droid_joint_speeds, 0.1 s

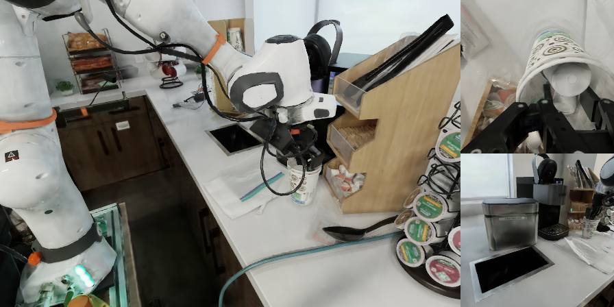R joints 9 10 -21 -126 12 150 -20, 599 -122 102, 25 0 -97, 2 100 0, 37. Camera 201 -553 482, 33 80 -49, 90 -43 -8

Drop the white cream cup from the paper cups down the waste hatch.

[-0.01, -0.01, 0.01, -0.01, -0.01, 0.00, 0.01, 0.59]
